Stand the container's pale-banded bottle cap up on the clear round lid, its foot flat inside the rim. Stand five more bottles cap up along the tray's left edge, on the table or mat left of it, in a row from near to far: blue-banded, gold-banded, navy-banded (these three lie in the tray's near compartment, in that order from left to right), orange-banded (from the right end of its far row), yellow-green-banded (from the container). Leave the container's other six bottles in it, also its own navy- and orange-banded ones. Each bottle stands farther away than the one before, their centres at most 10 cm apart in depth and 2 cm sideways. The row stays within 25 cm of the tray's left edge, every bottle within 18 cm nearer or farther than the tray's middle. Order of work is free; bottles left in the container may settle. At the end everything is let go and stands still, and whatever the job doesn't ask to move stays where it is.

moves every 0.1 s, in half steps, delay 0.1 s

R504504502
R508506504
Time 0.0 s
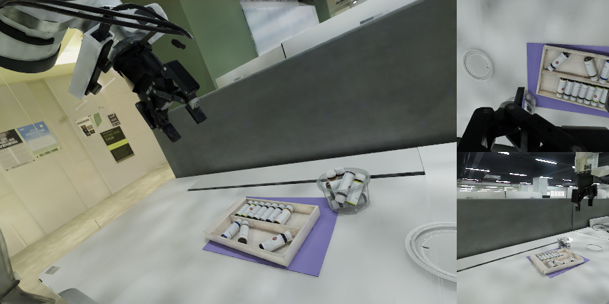C513 R478514353523597495424522561084e401407264

R530522512498506501500
R553538521497512503500
R594566540497520505460
R624588554495526507460
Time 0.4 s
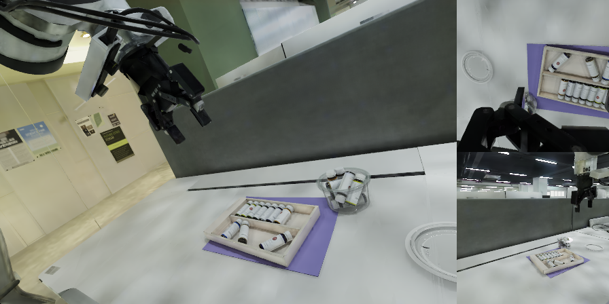C513 R482517354522597493426521563081e407408270

R649610567492530509460
R664624575490532510460
R671630580489534509468
R673630583489534509476
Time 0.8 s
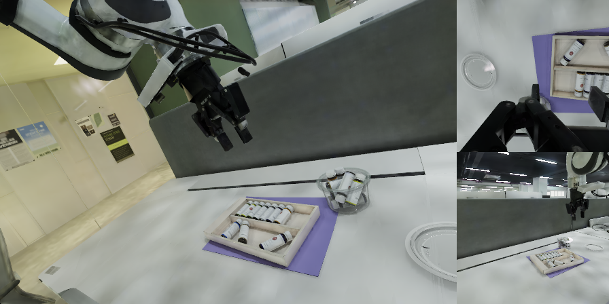C513 R502532362515598488434519573045e425413287

R672628582488534507485
R670624579488536507494
R665618577489536509500
R661616578489536509500
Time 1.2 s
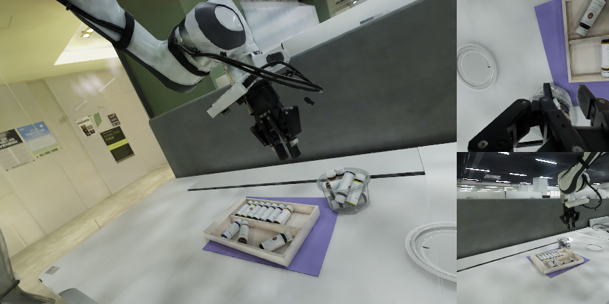C513 R525551371509598481446520582030e447431305

R644604573490532510500
R629594568492530509500
R599568559495522507500
R577542551500518503500
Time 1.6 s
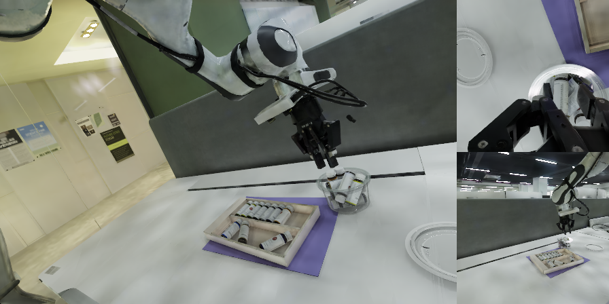C513 R541564377501597476455522587030e460451315

R547516536500512500500
R525502524500508500500
R510494512498506501500
R503492507498506501500
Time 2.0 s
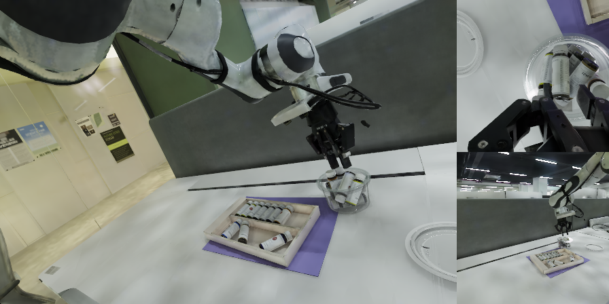C513 R549569382500597476459522588030e465466319

R498494504
R497498503
hold
hold
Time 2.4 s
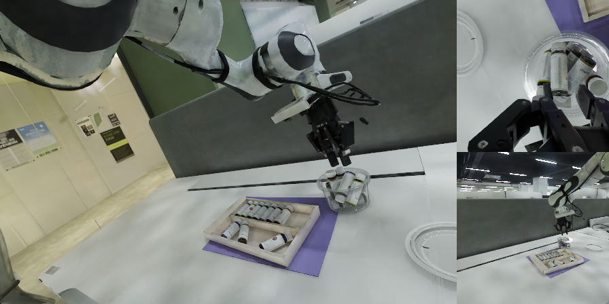C513 R549568383499597476460522589030e465468320

hold
hold
hold
hold
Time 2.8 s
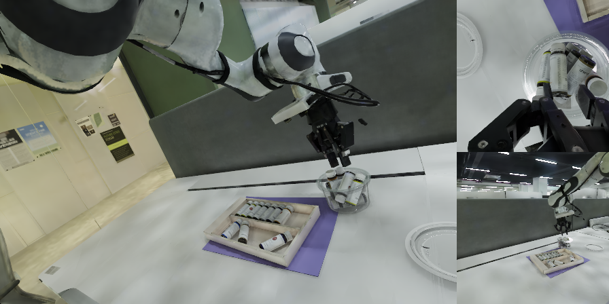C513 R549568383499597475461523589030e465469320

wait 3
R496506501
R496516501
R494522499
R495528497
R499532496
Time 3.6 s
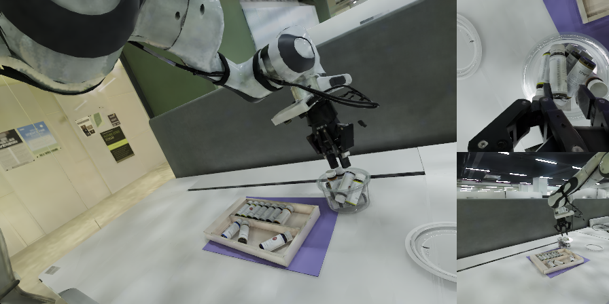C513 R548570383499597475461523589030e465470320

R502536496
R505538496
R507540497
R507538497
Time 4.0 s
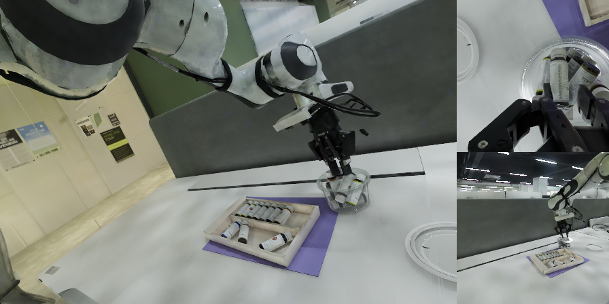C513 R548574382498596474461523589030e466471320

R509534498
R507526499
R508518501
R507512502
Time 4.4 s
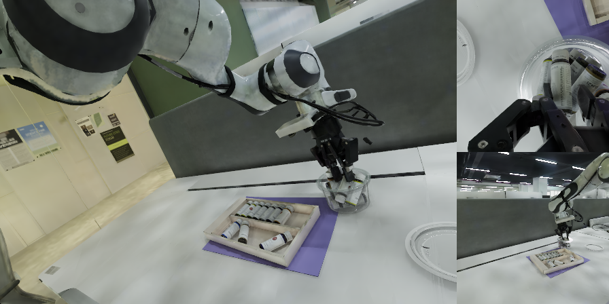C513 R548578381498596473460524589030e466473321

R507510502
R507508502
R507504502
R506502501504498499470
R507500499504498499470
R506500501504498499473
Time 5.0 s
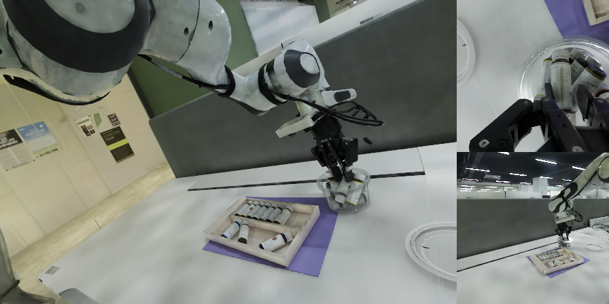C513 R548578381498596473461524589022e466473321

R506500501504498499478
R499490493501498502478
R491480486500500503478
R490452485
R490426485
R489402486
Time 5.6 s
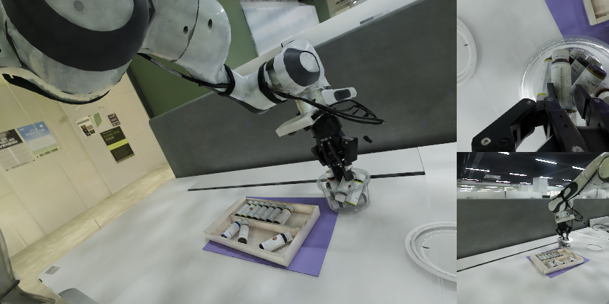C513 R548576381498596473461524589022e466472320

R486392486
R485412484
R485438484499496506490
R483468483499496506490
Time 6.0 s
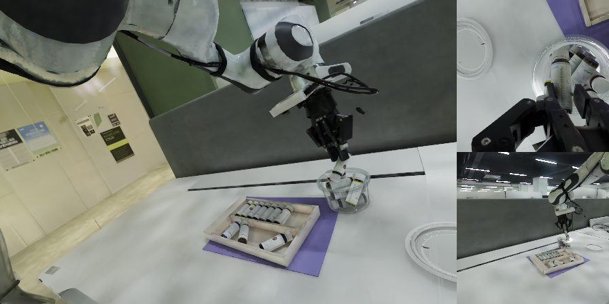C513 R549561381498596473462524589022e465466319

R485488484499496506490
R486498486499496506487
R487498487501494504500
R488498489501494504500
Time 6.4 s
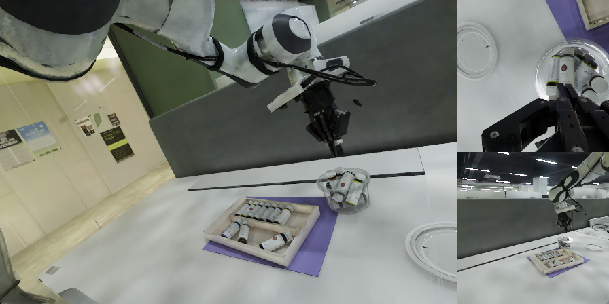C513 R548560380498596473462524589000e464464319

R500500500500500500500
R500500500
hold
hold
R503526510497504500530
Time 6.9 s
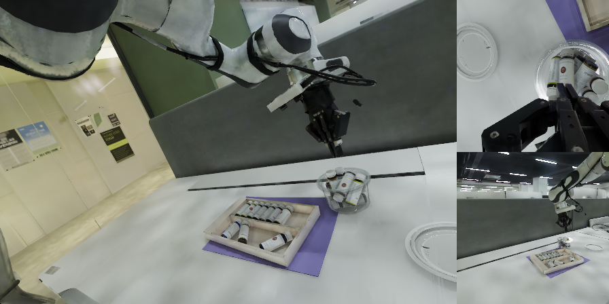C513 R548560380497596473462524589000e464465319

R506552521497508500530
R507562525494510499527
R511566530496510498518
R512552524497508497510
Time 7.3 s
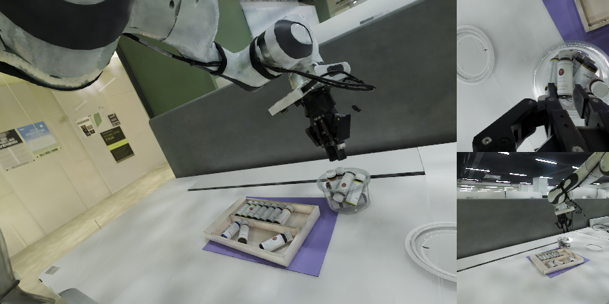C513 R547565381495596471464526590028e465470320

R512534518499506496500
R510516512500506497500
R509506508
R508502507
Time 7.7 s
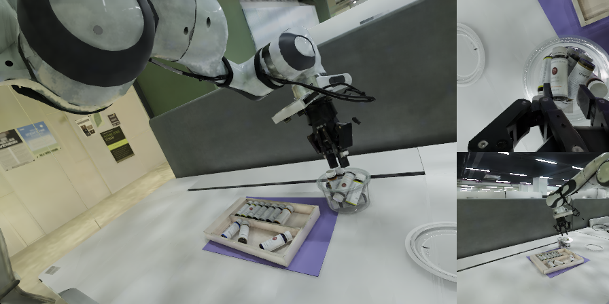C513 R548568383496596471465526590030e466477322

R507504505
R507508505
R505508503
R503506503
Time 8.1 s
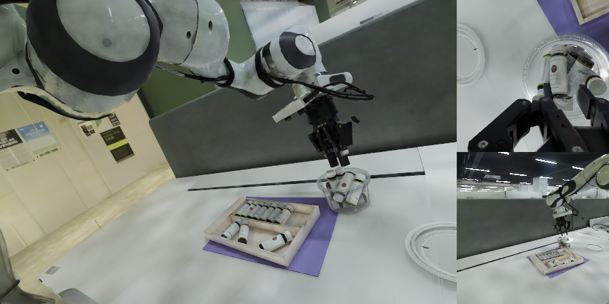C513 R549569383495596471467526591030e466479322

hold
hold
R499494498
R499496498
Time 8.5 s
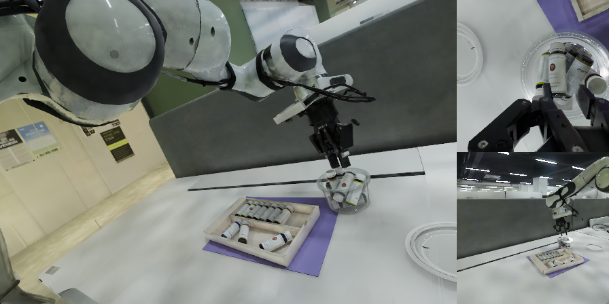C513 R549570384496596471467526591030e466481322

R497496497
R497498497
R497498497
R497498497
R497498497
R497498497
R495510494499498498500
R491522492
R494528492499498496500
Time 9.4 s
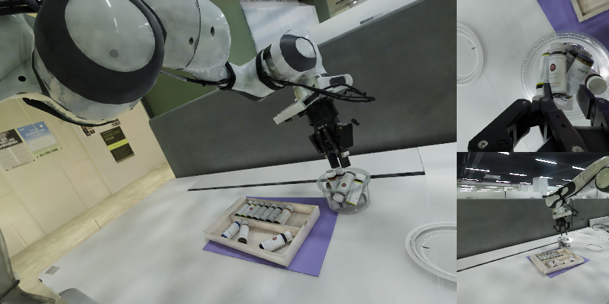C513 R549570383496595471467526591030e466481322

R497528493499498493500
R501528492499498493500
R504526492
R505528491
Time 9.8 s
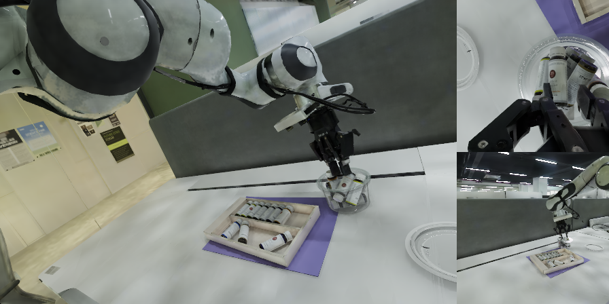C513 R547575382496595470467527590030e466479322

R508530491
R509528492
R509526495
R510522497
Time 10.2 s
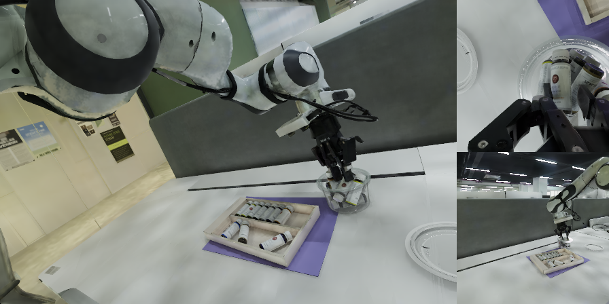C513 R547577381496595470467527590030e466479322

R510522497
R510522497
R510522497
R510522497
R510520497
R510520497
R510520497
R510520497
R510520497
R509520495
R509520495
R509520495
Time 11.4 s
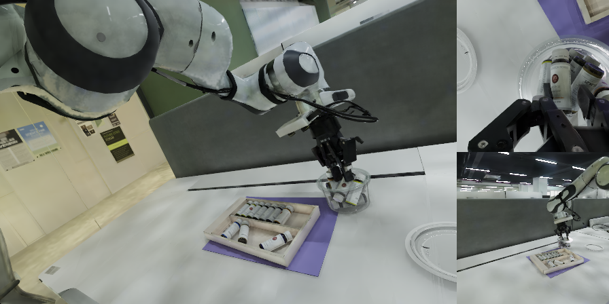C513 R548578381497595470467527590030e466478322

R509520495
R509520495
R510518497
R509514498
R510512500
R510508500
R510508500
R510508500
R510510500501498494470
R510510500501498494470
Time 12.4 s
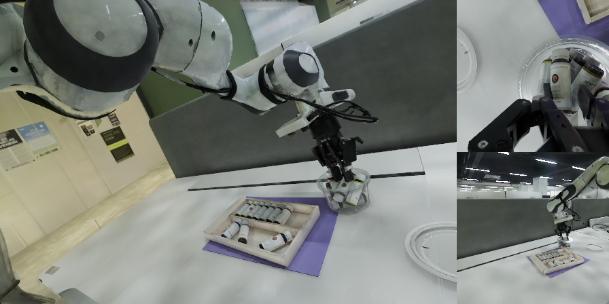C513 R548578381497595470467527590028e466478322

R507508499502498496473
R504508499500498497478
R503506497499498498478
R499504496499498498478
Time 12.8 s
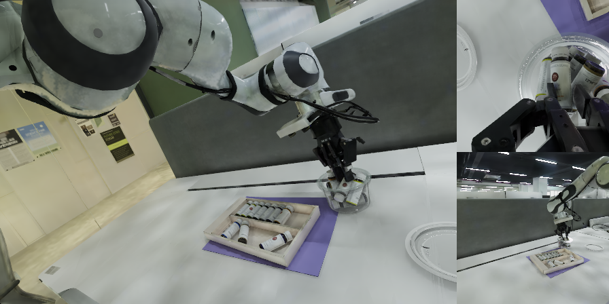C513 R549578381499596471467527590022e466478322

R494490489497500503490
R487476484495500504490
R486450486495500504490
R487422487
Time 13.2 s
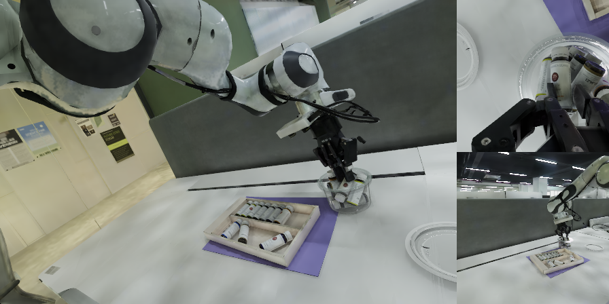C513 R549577380499595470466528590022e465476322

R488402492
R487390493
R487408493497500505490
R485430494497500505490
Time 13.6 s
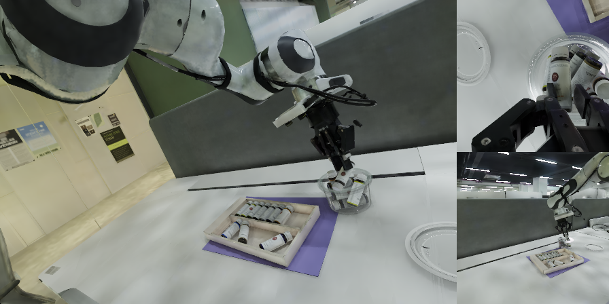C513 R549566380500595470467529590022e465471321

R485458494498498507490
R485474494498498507490
R485482494498498507490
R486480496498498507490
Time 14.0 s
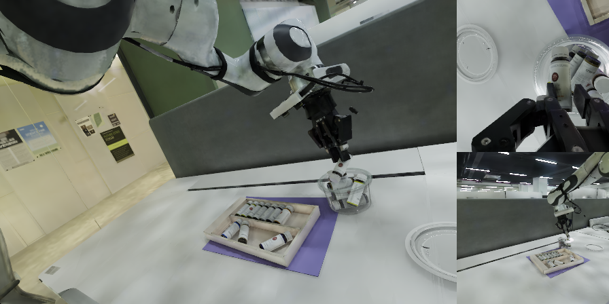C513 R549564380499595469468529590022e464468321

R489478499
R490476500
R491476502
R494482505
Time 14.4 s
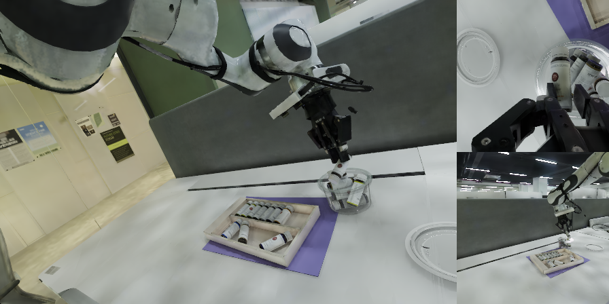C513 R548563379498595468468530590022e464468321

R497490505
R499498506
R501504504
R503506503
